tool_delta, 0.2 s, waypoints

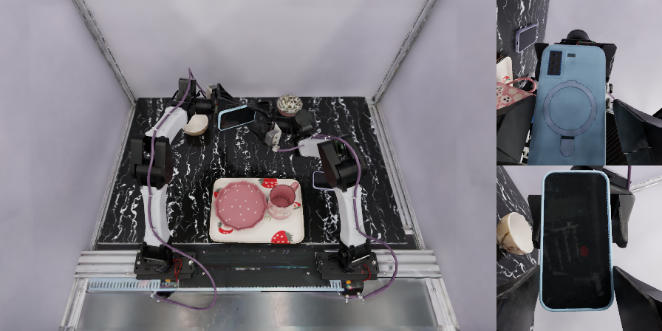R -8 757 641, -99 -14 2, 14 -95 26, 75. L -50 747 642, 97 20 10, 16 -95 26, 88. Camera 976, -1 87 50, 100 1 0

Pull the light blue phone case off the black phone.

R500500500500500500459 L500500500500500500497
